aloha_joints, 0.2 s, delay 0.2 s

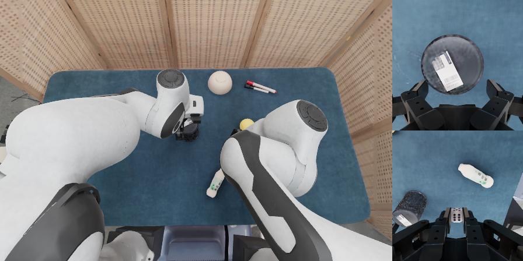R joints 7 -24 14 -156 35 132 34, 344 -60 223, -5 34 -94, -99 -13 0, 17. L joints -6 11 -9 -138 4 149 19, 476 121 97, -1 1 -100, -99 -14 1, 85. Camera 181 18 880, 34 5 -94, 11 -99 -1
[-0.111, 0.196, -0.155, -2.413, 0.065, 2.594, 0.326, 1.00, 0.115, -0.412, 0.251, -2.720, 0.606, 2.299, 0.586, 0.20]

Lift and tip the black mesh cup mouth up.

[-0.134, 0.271, -0.156, -2.353, 0.074, 2.616, 0.299, 0.99, 0.115, -0.412, 0.251, -2.720, 0.606, 2.299, 0.586, 0.00]
